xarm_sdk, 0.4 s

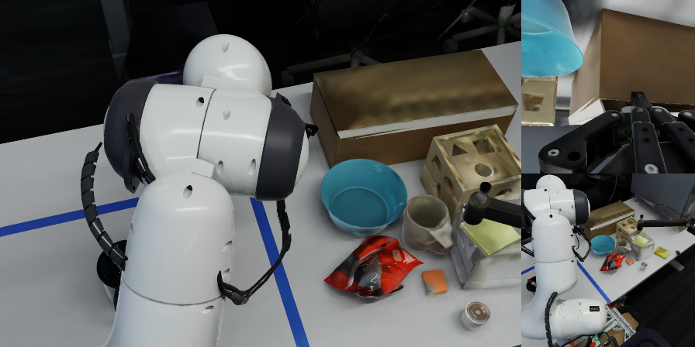R 578 -405 136, 16 -81 -56, 98 19 -1, 0. Camera -249 -48 1129, 59 -18 -79, -29 -96 0
arm.set_servo_cartesian([578.4, -404.6, 135.8, -179.4, 55.7, 101.6])
arm.set_gripper_position(0)

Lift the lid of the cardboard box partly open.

arm.set_servo_cartesian([576.0, -434.6, 116.5, -180.0, 55.7, 100.1])
arm.set_gripper_position(2)
